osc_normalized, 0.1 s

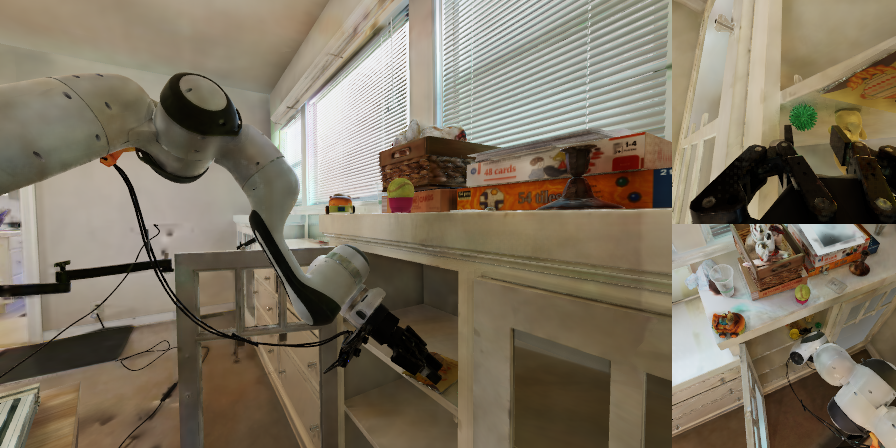R 691 -185 55, 36 -73 -58, 90 45 -1, 42. Camera 176 -477 388, 65 76 -4, 76 -65 -2

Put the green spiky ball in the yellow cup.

[0.000, 0.000, 0.000, -0.005, -0.004, 0.000, 0.05]
